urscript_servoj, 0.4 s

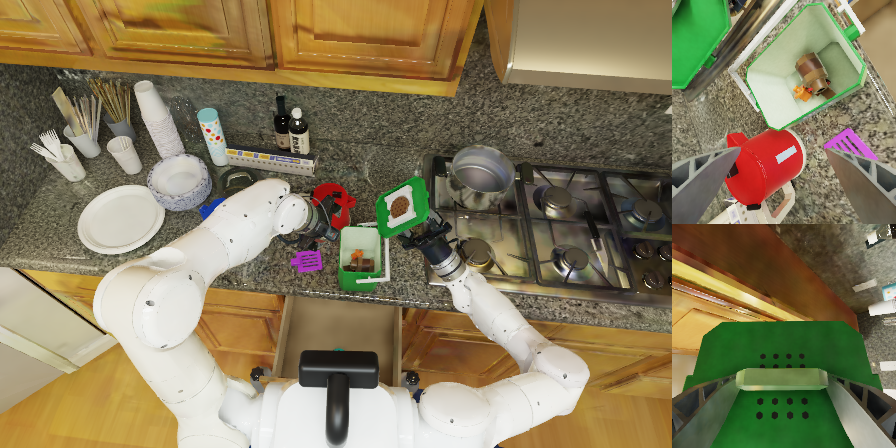R joints -41 -26 11 -86 162 44 59, 516 -167 252, 51 65 57, 3 65 -76, 64. L joints -72 -77 68 -104 -70 -10 -32, 477 27 212, 38 -37 -85, -70 48 -53, 71. Camera -104 6 1113, 55 1 -83, 3 -100 1
servoj([-0.7214, -0.4526, 0.1929, -1.4931, 2.8265, 0.7696, 1.0221]) # right
rq_move(46) # right
servoj([-1.2566, -1.3486, 1.1921, -1.8221, -1.2161, -0.1672, -0.5568]) # left
rq_move(22) # left

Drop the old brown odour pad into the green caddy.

rq_move(181) # right
servoj([-1.3058, -1.2909, 1.1468, -1.8453, -1.0263, -0.3041, -0.4323]) # left
rq_move(19) # left
